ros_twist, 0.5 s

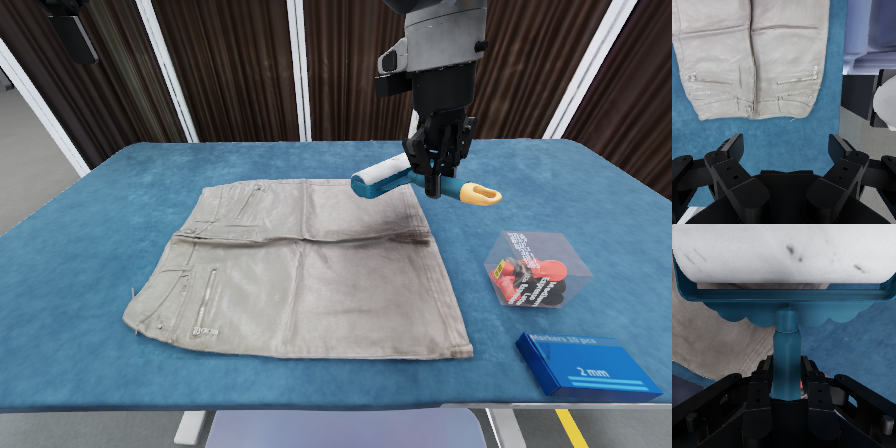R 438 -150 134, -20 -18 -96, 63 -78 1, 27. L 331 253 310, 0 1 -100, -100 -3 0, 85. Camera 84 -10 361, 74 4 -67, 5 -100 -1

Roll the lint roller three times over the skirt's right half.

right_twist: {linear: {x: -0.111, y: 0.164, z: -0.017}, angular: {x: -0.07, y: 0.32, z: -1.26}}
right_gripper: {position: 0.000}
left_twist: {linear: {x: 0.000, y: 0.000, z: 0.000}, angular: {x: 0.00, y: 0.00, z: 0.00}}
left_gripper: {position: 0.085}
